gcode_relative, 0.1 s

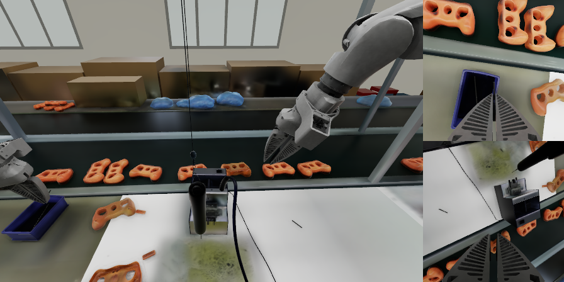R 288 -151 255, 23 28 -93, 27 90 33, 12. L 273 599 94, 11 -13 -99, 17 -98 14, 2. Base. Camera -116 27 579, 84 -1 -54, -1 -100 0

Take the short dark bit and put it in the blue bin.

T1 G91 G1 X0.0 Y0.0 Z0.0 A0.0 B0.0 C0.0 S13.0
T2 G91 G1 X-11.7 Y10.7 Z-3.7 A0.5 B0.8 C1.2 S0.2
